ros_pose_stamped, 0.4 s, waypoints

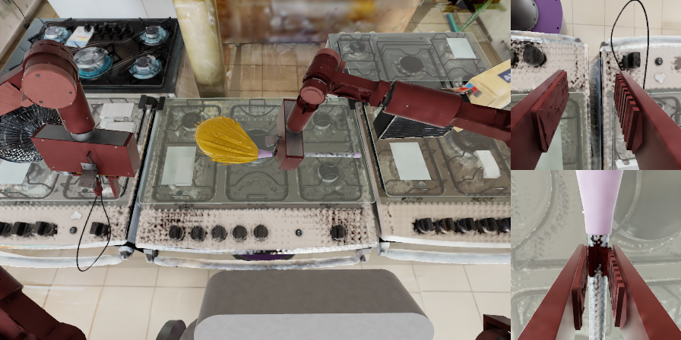R 505 -36 98, 13 14 -98, 99 -2 13, 12. L 340 373 221, -31 15 -94, 5 99 14, 31. Camera 113 37 756, 46 0 -89, -1 -100 0
right_pose: {position: {x: 0.5054, y: -0.0358, z: 0.0985}, orientation: {x: -0.707, y: -0.700, z: -0.098, w: 0.004}}
right_gripper: {position: 0.0125}
left_pose: {position: {x: 0.3405, y: 0.3731, z: 0.2206}, orientation: {x: -0.012, y: -0.985, z: -0.072, w: 0.156}}
left_gripper: {position: 0.0314}

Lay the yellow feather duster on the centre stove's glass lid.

right_pose: {position: {x: 0.5076, y: -0.0248, z: 0.0774}, orientation: {x: -0.707, y: -0.701, z: -0.095, w: 0.003}}
right_gripper: {position: 0.0000}
left_pose: {position: {x: 0.3406, y: 0.3732, z: 0.2206}, orientation: {x: -0.012, y: -0.985, z: -0.073, w: 0.156}}
